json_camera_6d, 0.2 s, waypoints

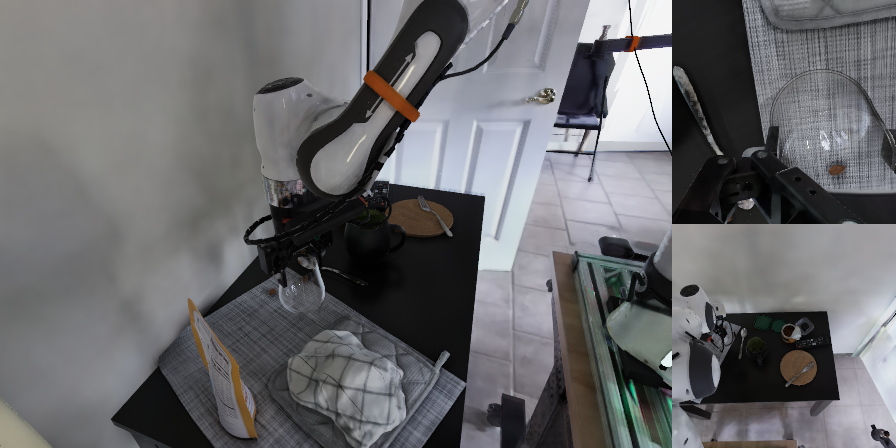R -67 95 698, 4 84 54, -78 36 -51, 76. Camera 545, -3 -84 -54
{"arm": {"position": [-0.067, 0.095, 0.698], "rotation": [0.629, 0.403, -0.665, -0.776, 0.365, -0.514], "gripper": 0.076}}

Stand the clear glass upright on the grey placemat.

{"arm": {"position": [-0.067, 0.097, 0.699], "rotation": [0.630, 0.402, -0.664, -0.776, 0.365, -0.515], "gripper": 0.041}}
